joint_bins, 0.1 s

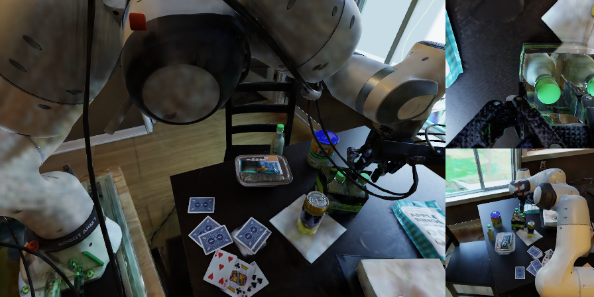R joints -35 50 20 -75 -18 123 -58, 698 -257 158, 0 0 -100, -74 67 0, 46. Camera 161 -405 629, 38 66 -65, 85 -52 -3

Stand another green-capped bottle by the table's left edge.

128 128 128 128 128 128 128 132
